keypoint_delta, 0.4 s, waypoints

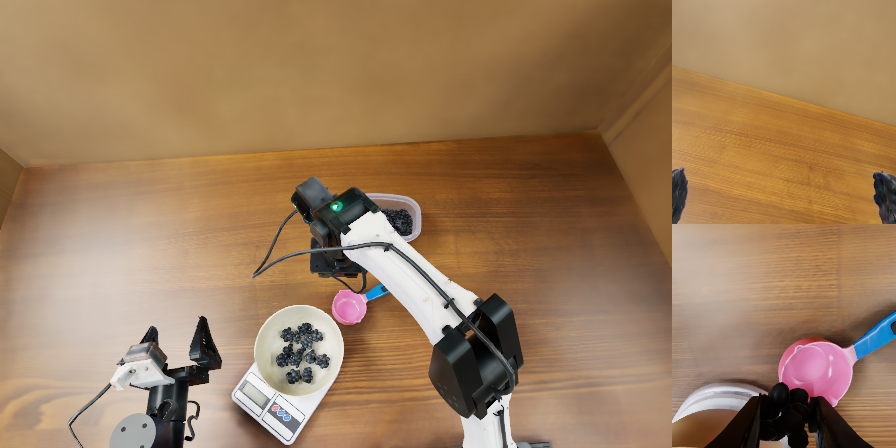R -4 723 283, -3 100 7, 100 3 0, 20. L -274 670 156, -10 8 99, 96 -25 12, 88. Camera 865, -1 88 47, 100 1 0

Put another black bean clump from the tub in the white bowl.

R441496375520504479511499481 L500500500500500500500500500
